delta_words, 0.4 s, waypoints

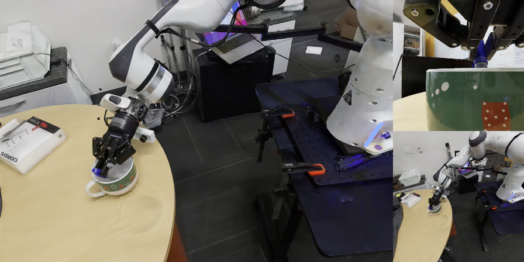R -307 529 410, -34 28 -90, -94 0 35, 18. Camera 645, -7 70 71, 100 10 0

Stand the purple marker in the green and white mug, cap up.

R left 1 down 5 near 4 tipnear 1 close 18
